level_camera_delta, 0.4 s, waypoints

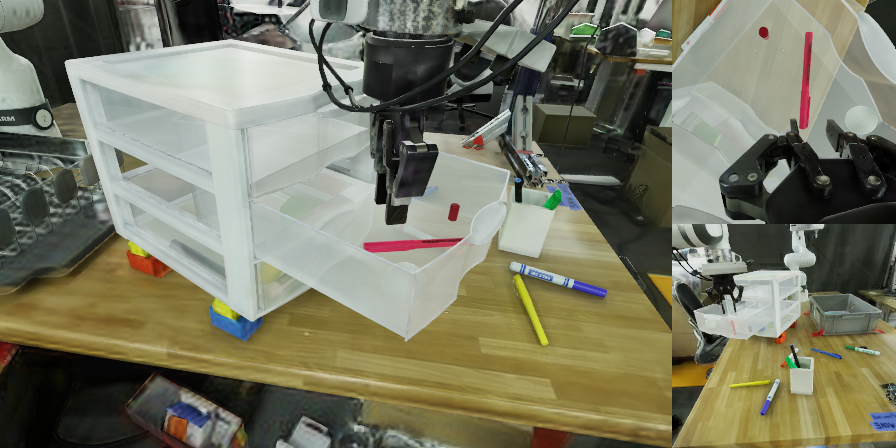R 65 212 379, 2 100 -1, 16 -1 -99, 34. Camera 415, 2 54 84, 100 -3 0

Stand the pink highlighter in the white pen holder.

R498550500500500501499
